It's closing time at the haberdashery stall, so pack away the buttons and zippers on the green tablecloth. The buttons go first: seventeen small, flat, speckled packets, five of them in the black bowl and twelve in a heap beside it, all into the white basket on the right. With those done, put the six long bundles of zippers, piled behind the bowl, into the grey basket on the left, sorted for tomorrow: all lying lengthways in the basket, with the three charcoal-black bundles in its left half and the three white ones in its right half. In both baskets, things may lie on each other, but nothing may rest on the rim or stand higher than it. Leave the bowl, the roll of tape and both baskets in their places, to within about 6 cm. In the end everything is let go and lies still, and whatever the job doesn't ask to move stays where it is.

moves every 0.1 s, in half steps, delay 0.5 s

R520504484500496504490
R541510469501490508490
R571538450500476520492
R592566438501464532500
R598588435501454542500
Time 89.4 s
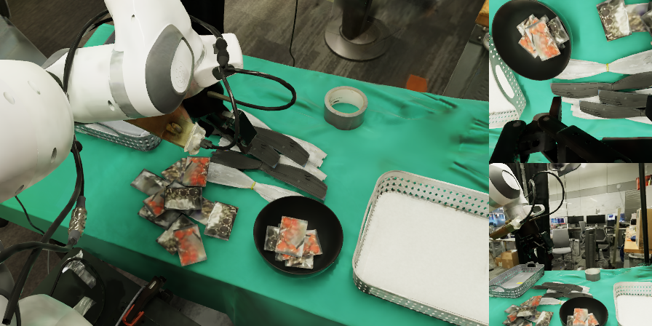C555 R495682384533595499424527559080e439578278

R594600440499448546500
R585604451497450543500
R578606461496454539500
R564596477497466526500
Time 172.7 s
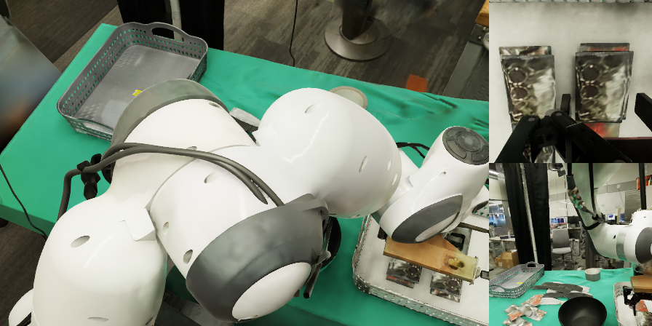C555 R579728353505600498407505537064e494592308

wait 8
R498468504500500500506
R497432506500500500506
R478386516500500500505
R456352523
R424338540
R399338555
R373358572
R358380580
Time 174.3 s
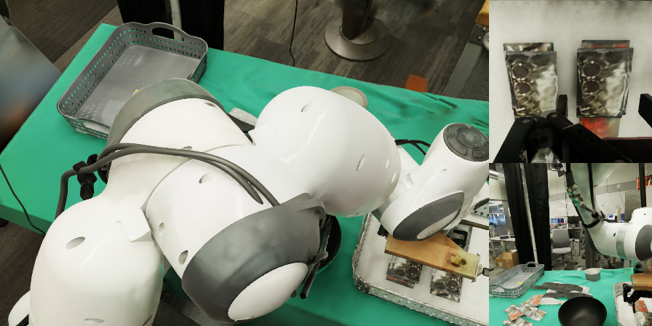C555 R580724353506600499407506537070e492590307

R346408585
R344426587
R343444589496498502500
R343456589
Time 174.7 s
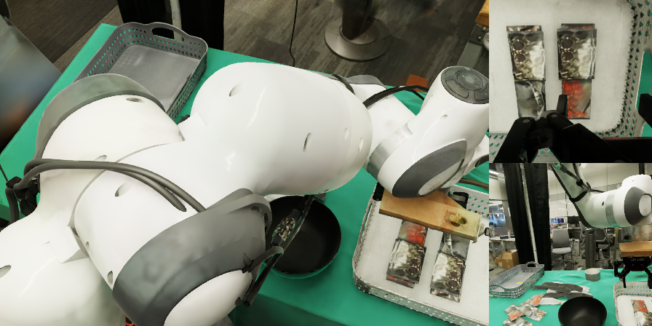C555 R572702361506600499407506537070e480584302

R341472590494492501500
R338482588494488501500
R336498584494484499500
R336508580494482499500
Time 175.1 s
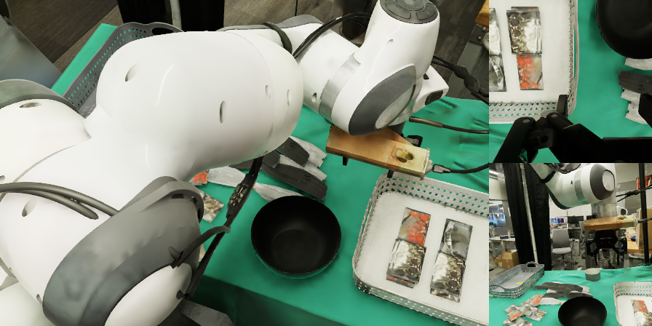C555 R551686377506600500407506536070e468579298

R337524572494480499500
R336540566494480499500
R341566555494480499500
R346586549494480497500
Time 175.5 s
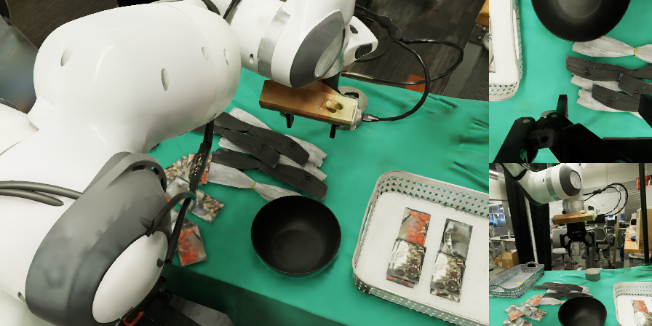C555 R527682394506600499405506532070e462579298

R363610535496482498500
R380626523496484498500
R411632510498490500500
R436634503498494500500
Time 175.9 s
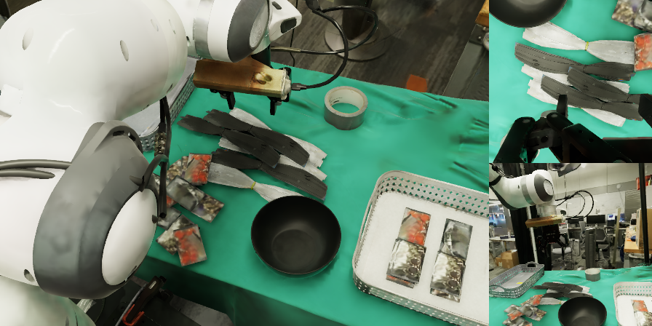C555 R501684406508600498403508522070e459579301

R466622498
R482610498
R492572499
R496540502
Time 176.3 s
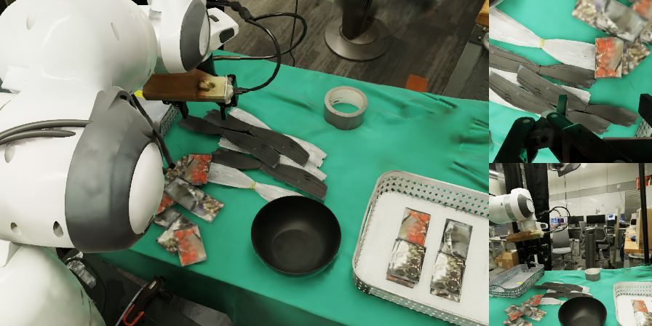C555 R480699411510599497401511512070e459581307

R500514504
hold
R502498504
hold
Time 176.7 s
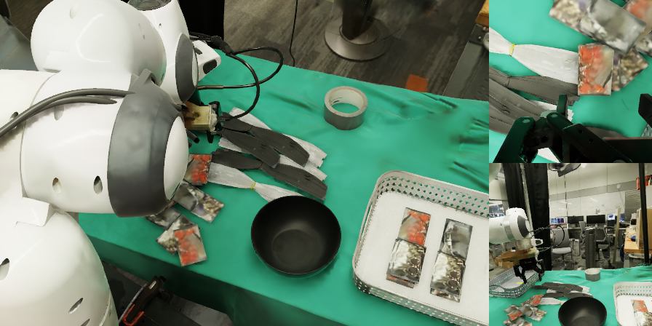C555 R474717411511599496401511510070e462584315

hold
hold
R501504490500484502500
R502510478500466504500
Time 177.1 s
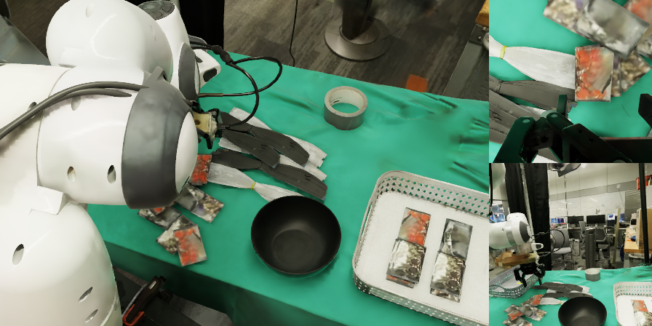C555 R474720411510599496401511510070e464585318

R499514456499440506500
R499518436497422508500
R495516420497410508500
R493514412497402510500
R490510411499402510500
R491510413499404510500
R492510422501416510500
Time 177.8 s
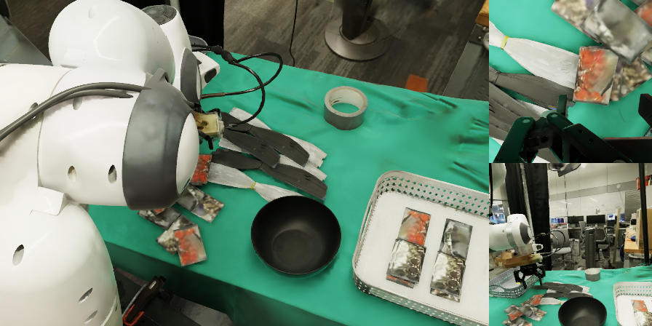C555 R474722409510600497401509492070e464585317

R493512430501426508500
R495520450501450506500
R495530468500472504500
R494534483502486502500
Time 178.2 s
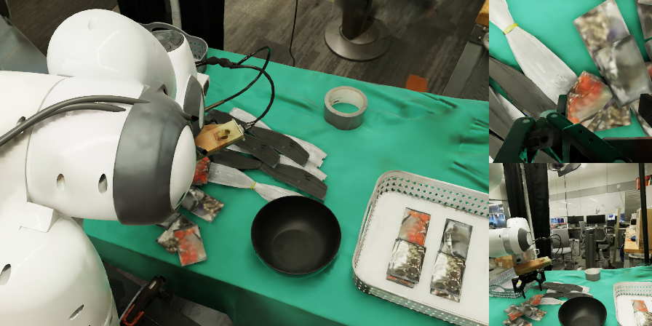C555 R474726400506600499415505447070e464583313

R495540490502492502500
R499540494500494502500
R501538494
R500532496
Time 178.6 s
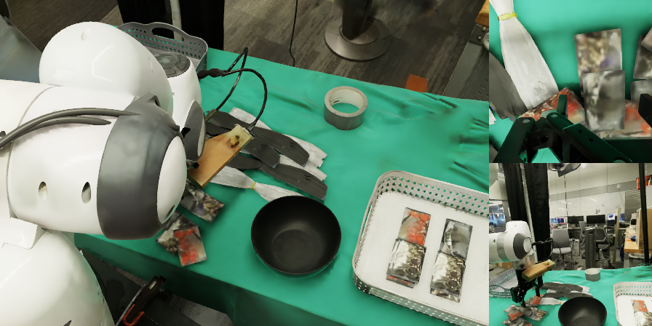C555 R474729392503600500437502422070e463582310

R498526500
R498520502
R498516502
R498510504
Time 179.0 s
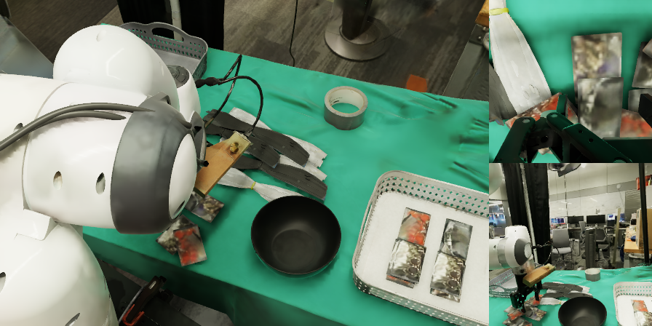C555 R474734390503600501441502419070e465583312

R496508504
R496506504
R496504504
R496504504
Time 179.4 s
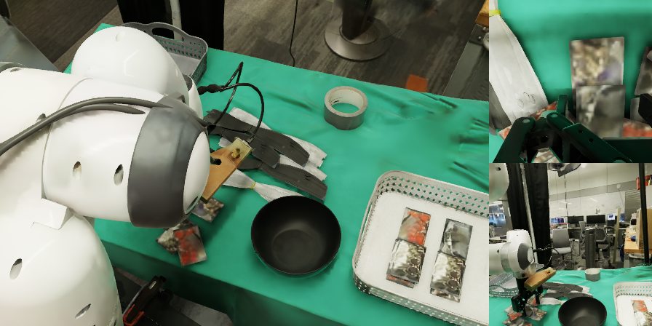C555 R474737389502600500441502419070e467584315

R496504504
R498504504
R500502504
R500502502500500500462
R500500502500500500462
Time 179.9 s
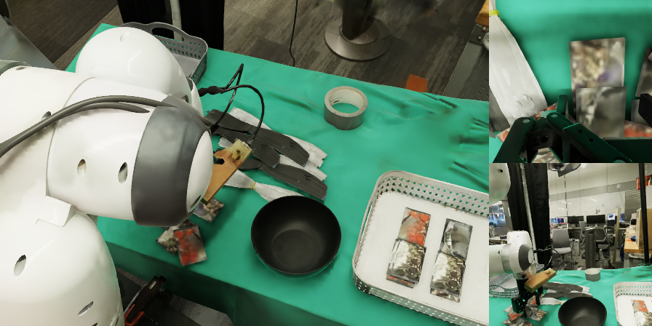C555 R474738389502600500441502419070e467585315

R500500500500500500464
R500498500500500500473
R500498500500500500481
R500498498500500500485
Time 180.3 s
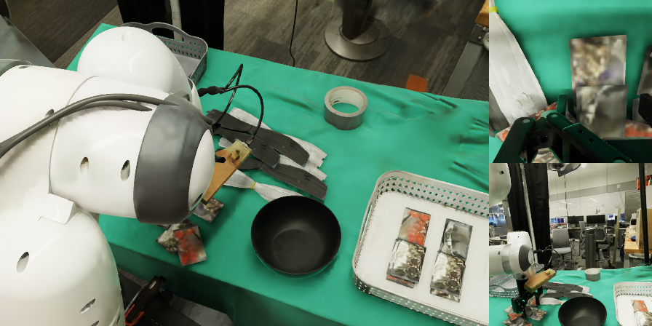C555 R474738390502600500441502419069e468585316

R500500498500500500485
R500500498500500500486
R502476498
R504452496
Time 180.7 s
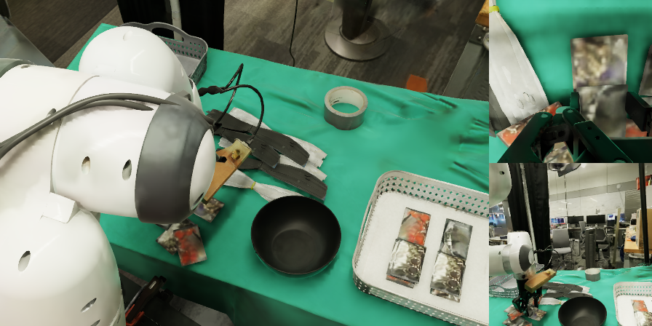C555 R474738390502600501441502419047e468585316

R529422491
R554396482
R595382470
R623378461
R640386453
R649396450
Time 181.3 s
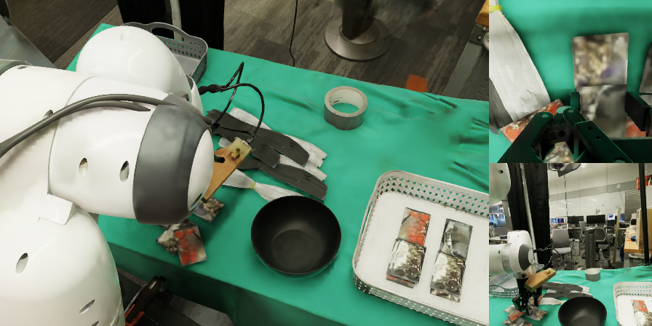C555 R474737391502600501440502420046e467584315

R654410451498504502490
R652418454500510504490
R652430458501534506490
R653438459503556506490
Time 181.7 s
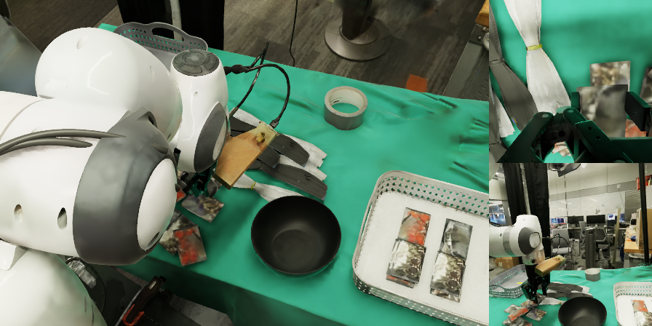C555 R488722389503600501440503420046e461580305

R649450464503574506490
R643462469503588506490
R638478473503594506490
R636490475501596506490
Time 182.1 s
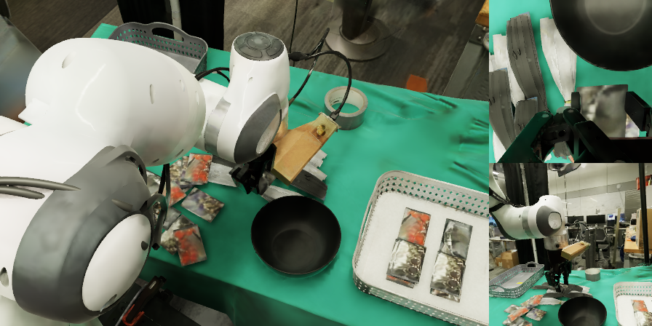C555 R513709382505600501436504423046e459578298

R642504475498596504490
R648514474498596504490
R654536475498592504490
R660554477498588504490
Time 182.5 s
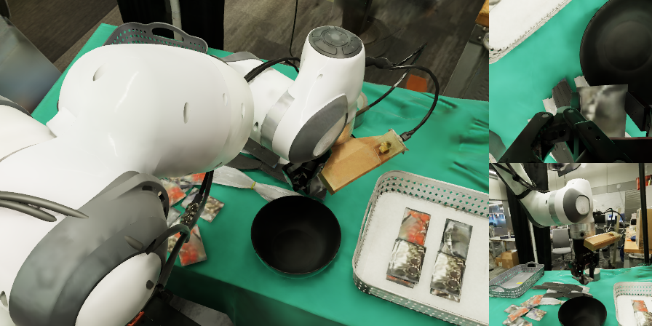C555 R537700376506600502412506453046e464579297

R645582482498566504490
R627600488498544504490
R598610498498524504490
R577612506498512502490
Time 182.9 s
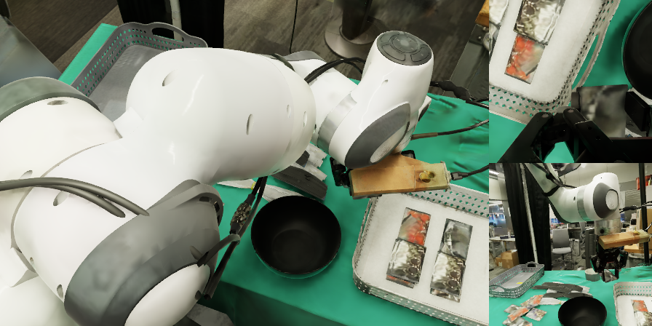C555 R558700371507600501400507501046e474581300

R551600509
R533586509
R521564506
R514548502
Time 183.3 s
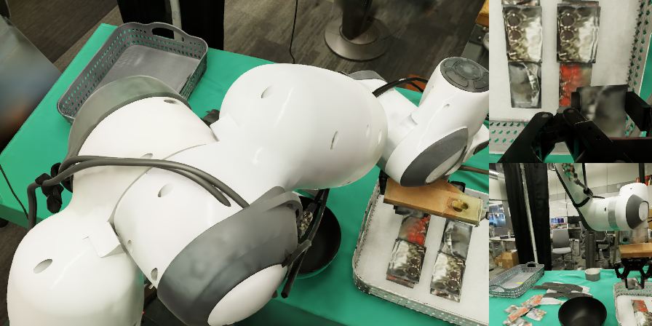C555 R578710366506600499406506534046e489588305

R504528498502500500518
R493514491502500500518
R493504491500500502518
R491500489500500502511
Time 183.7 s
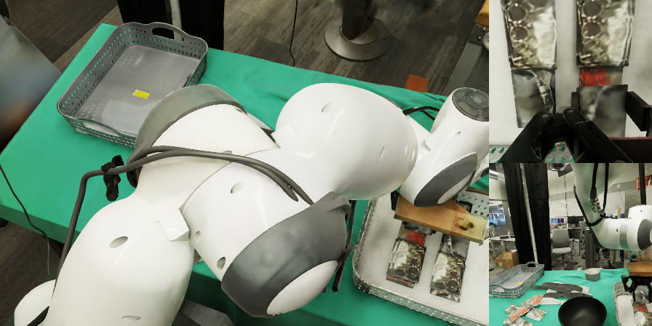C555 R585725367505600497407506537046e499597310

R491500489
R491500489
R491500489
R491500489
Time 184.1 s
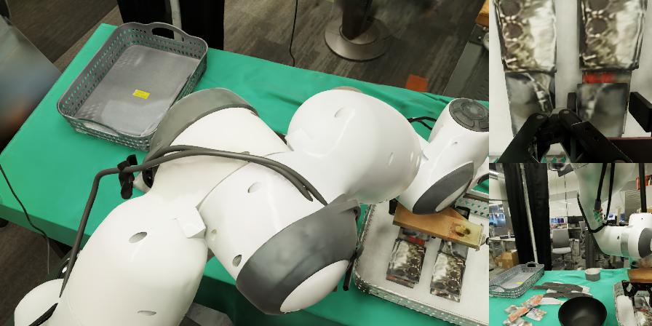C555 R586730367506600498407506537057e502599311

R491500491
R491498493
R492496497
R492494501
R494494503
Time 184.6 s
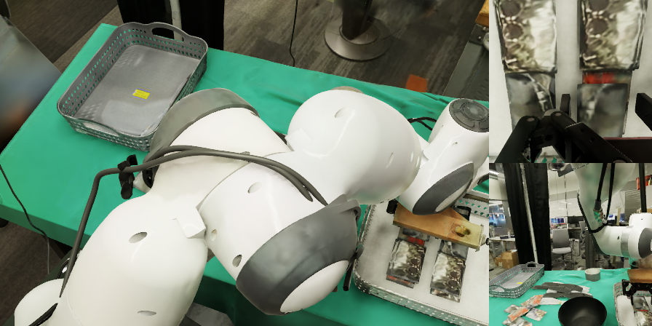C555 R586730367506600498407506537065e502599311

R498496500
R500498500
hold
hold
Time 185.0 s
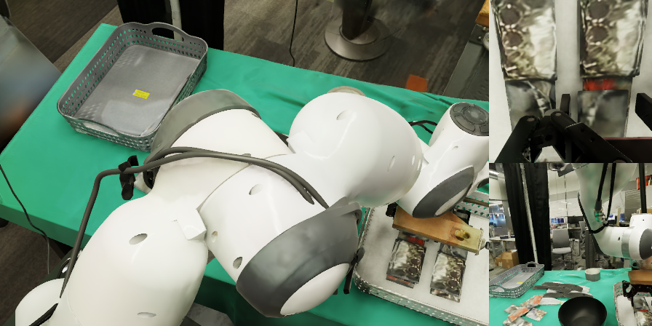C555 R585730365505600498407505538065e502599311

hold
R498466500500498500506
R494432503500498500506
R473386507500498500505
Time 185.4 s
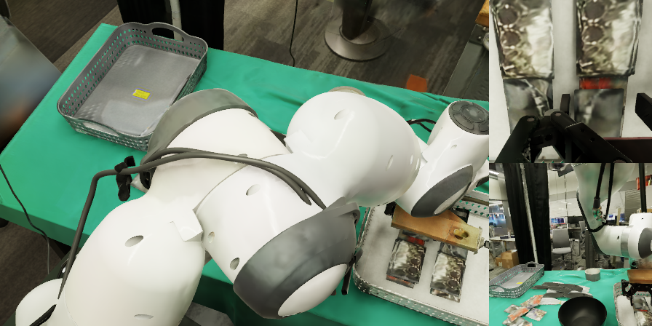C555 R585729366505600498407505537065e501598310

R453354509
R414344521
R383348531
R350374544500504504500
R331398554502506504500
R318426562502508504500
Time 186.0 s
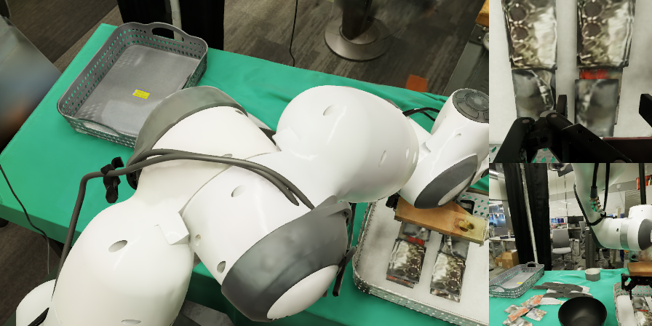C555 R584721367506600498407506536071e497595308

R314446564502508504500
R309464561503498506500
R309476557505488508500
R306492545507474509500
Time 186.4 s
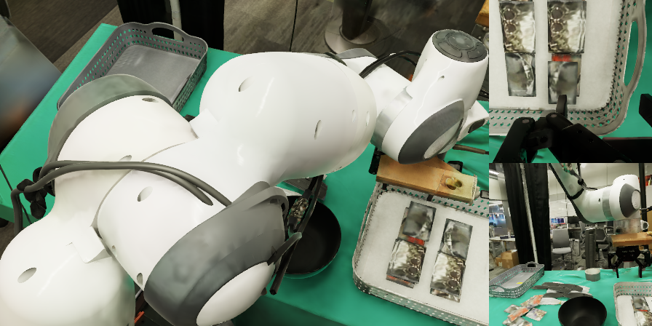C555 R570699372507600497406507533071e483585303

R307502535507464511500
R307518517509454511500
R311528502511446513500
R319544479511444513500
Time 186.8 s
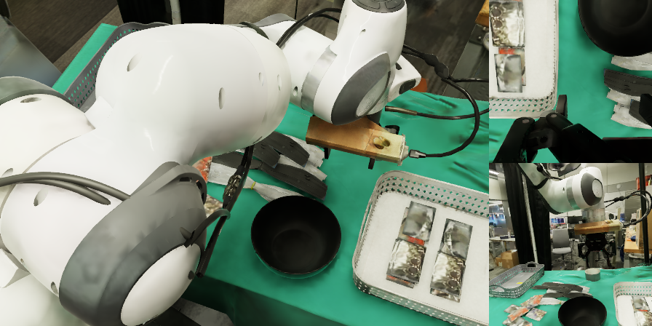C555 R544690382507600497405507531071e468580300

R327554460511444513500
R347564442511450511500
R362572432511456509500
R390576433511468507500
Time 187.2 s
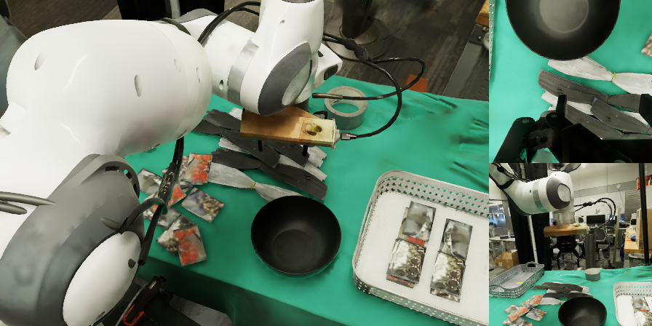C555 R515692387502600499401502511071e456578295

R411578437511480505500
R437576458510490503500
R455574477508496503500
R472546497508498503500
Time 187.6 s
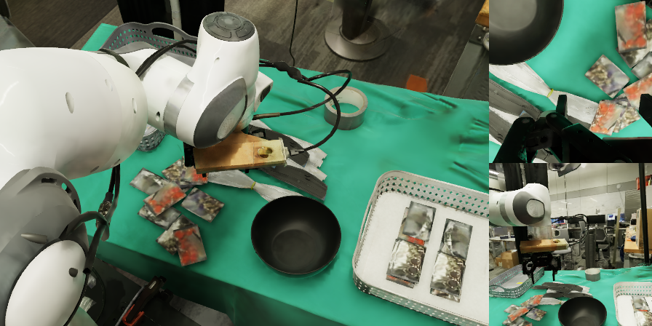C555 R489703381495600500402495482071e448577289

R479524514506500503500
R485506526507502505500
R487498530507502505500
R487494530507502505500
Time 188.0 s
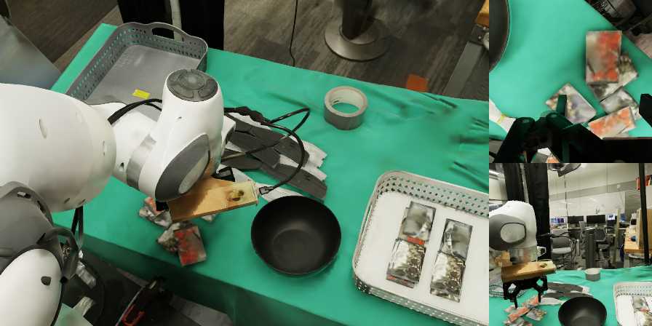C555 R477716369494600501405494471071e445577285

R487494530507502505500
R489496525504502504500
R492496521
R498498514
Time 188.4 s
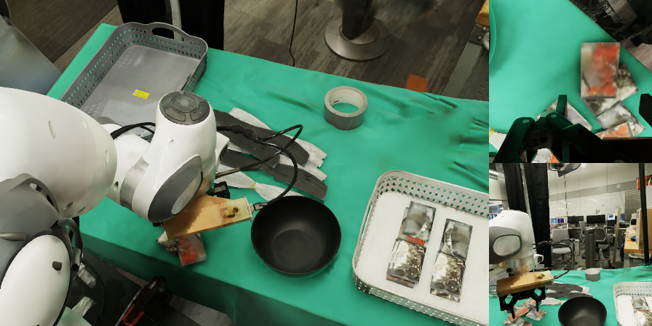C555 R476721366495600501405495470071e445577286

R501500508
hold
hold
hold
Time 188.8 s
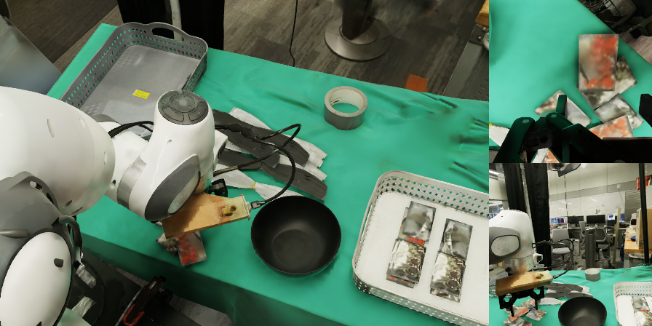C555 R474721368494600503405495470071e446577286

hold
hold
hold
hold
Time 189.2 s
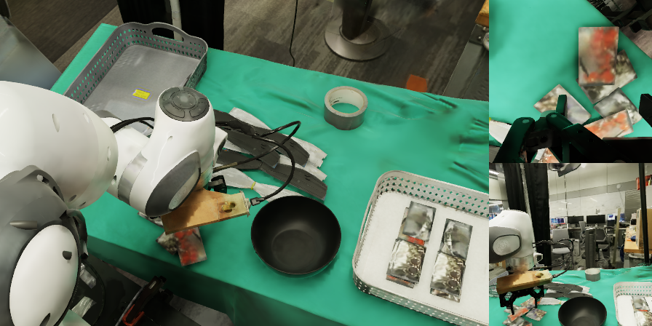C555 R474721370493600504405494470071e446577288

R501518492500500500508
R502536484500500500508
R502560480500500500506
R501576474
R498578480
R497574486
R495562492
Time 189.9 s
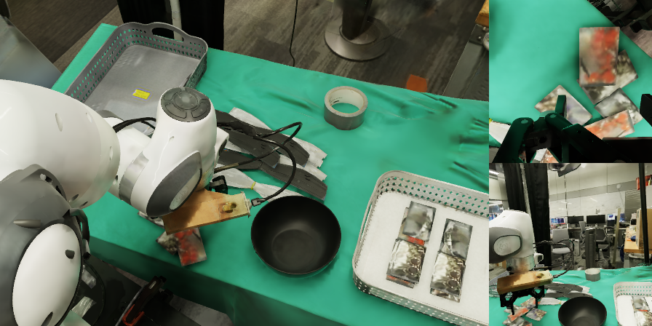C555 R474721370493600504405494471075e447577289

R494550497
R496536498
R496526500
R498518502
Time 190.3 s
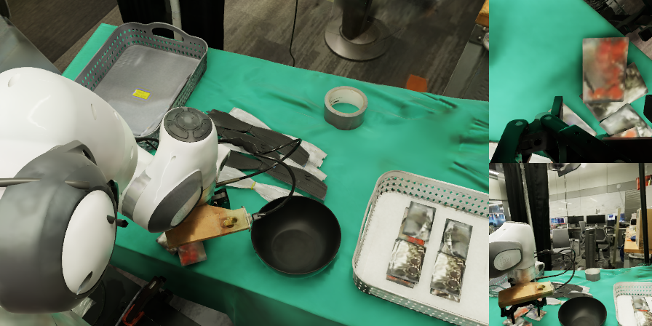C555 R475730368493600504404495471078e452578296

R498514504
R498508504
R498506504
R498504502
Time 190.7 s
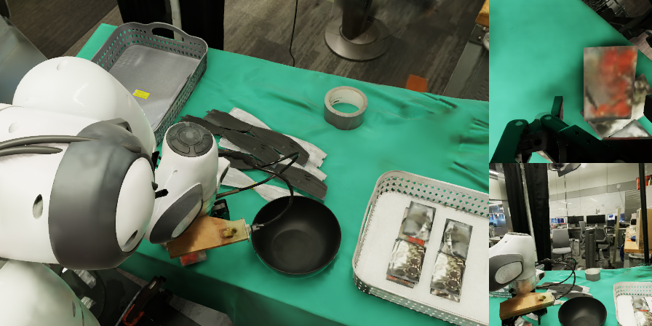C555 R474737367493600504404494472078e457579303

hold
hold
hold
hold
